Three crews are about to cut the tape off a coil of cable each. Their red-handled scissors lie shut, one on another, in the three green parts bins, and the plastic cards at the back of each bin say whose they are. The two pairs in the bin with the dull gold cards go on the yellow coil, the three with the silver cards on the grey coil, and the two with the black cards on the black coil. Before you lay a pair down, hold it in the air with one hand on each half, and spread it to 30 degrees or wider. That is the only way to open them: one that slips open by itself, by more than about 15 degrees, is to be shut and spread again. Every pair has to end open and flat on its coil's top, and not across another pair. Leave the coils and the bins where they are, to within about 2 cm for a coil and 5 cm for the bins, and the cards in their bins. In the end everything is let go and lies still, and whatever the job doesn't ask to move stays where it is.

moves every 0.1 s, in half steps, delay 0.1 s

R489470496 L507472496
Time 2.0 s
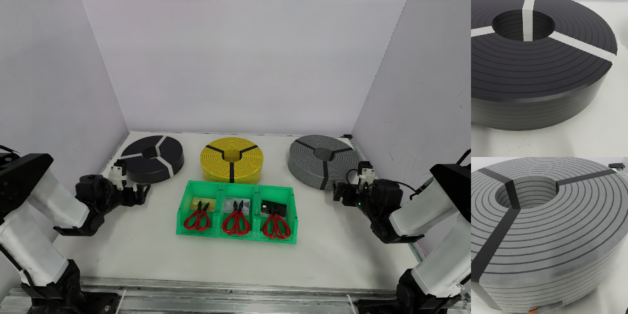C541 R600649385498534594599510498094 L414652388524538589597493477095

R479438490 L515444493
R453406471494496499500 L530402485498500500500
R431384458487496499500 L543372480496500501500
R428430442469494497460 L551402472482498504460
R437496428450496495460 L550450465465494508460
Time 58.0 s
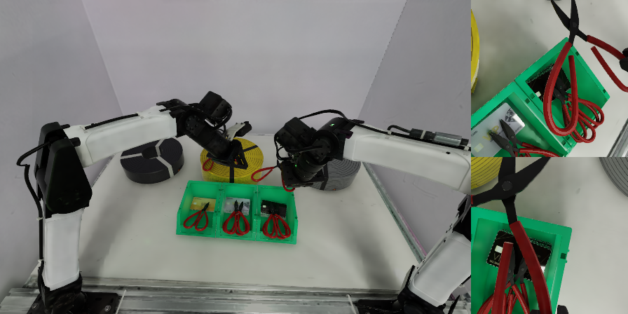C541 R545626364499591542600497508009 L508616371563577510561459433018

R569506546498528500492 L468522466497468525500
R558504539498524500492 L469510470500472520500
R558506539498526498492 L469500470500472520500
R556508539498526498492 L467500468502470520500
R566510547498530498492 L463504463501466522500
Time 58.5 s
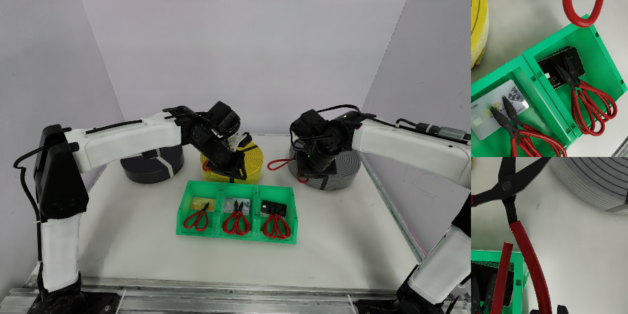C541 R557626372505591541600497493009 L506622365551585514573466441018

R554508543498526498492 L467502468502472518500
R555510547496526499492 L465502469500470520500
R551514548496526499492 L463504469501470522500
R563516554494530499492 L459508464501466524500
R554518543493526497492 L467504470502472520500
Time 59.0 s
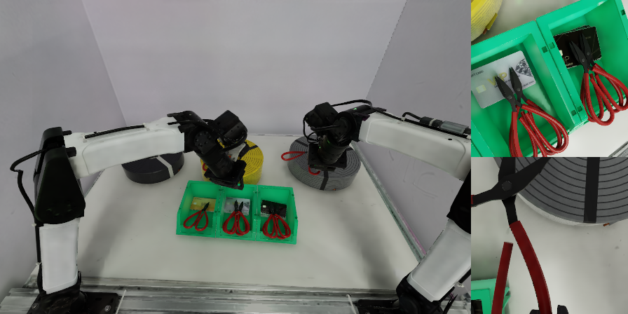C541 R569626380511591541597498477009 L504625358539591516583473451018

R556516543493526497492 L467504470502472520500
R556518541493526497492 L463506473503470522500
R568518549491532498492 L462510467502468526500
R558520539491528498492 L467508472503472522500
R559520538491528498492 L470510474503472522500
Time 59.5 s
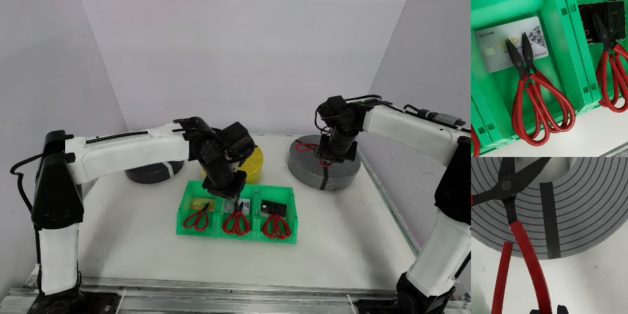C541 R582627390517591538592499461009 L501628350526595516590482461018

R559520536489528498492 L468516476503470524500
R571520546489532498492 L467522472502468528500
R561520538491528498492 L473520477504472526500
R564524533489528496492 L473518479505474523500
R560524530487528497492 L469514482505474523500
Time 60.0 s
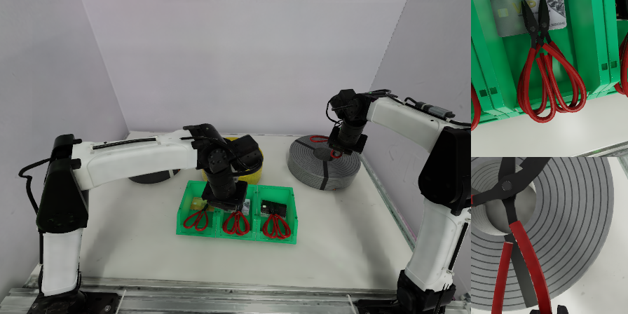C541 R595627399523591534584500446009 L498631343513598515596491472018

R571522542489532496492 L469512482505474523500
R560524532489528496492 L475510487507478521500
R565542525487528497492 L476508495508484517500
R560554522487528497492 L478504503509488512500
R550552522489524496492 L481498508510492508500
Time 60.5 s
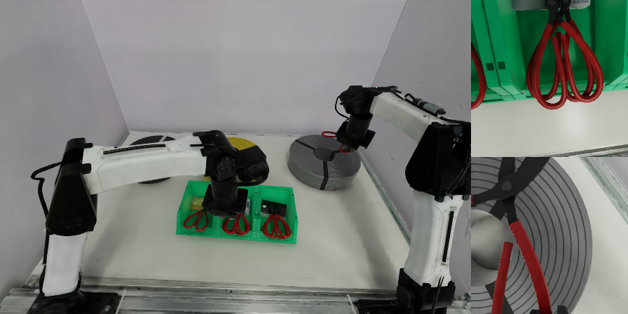C541 R605629407526592530575500434009 L496633339504599513598499481018

R537566512489518494492 L483498508510492508500
R523568501490512494492 L483498508510494508500
R510566500492508493492 L485498507510494508500
R508560500495508495492 L489498505507498505500
R507552505497506495492 L492498502
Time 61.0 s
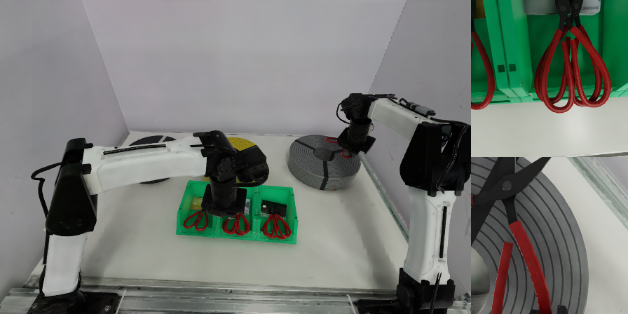C541 R610638409528593524570498429009 L495633340501599517599502484018

R508548507497506495492 L496500501
R507548505497506495492
R509546502496506493492
R508548500494506493492
R508548498494506493492
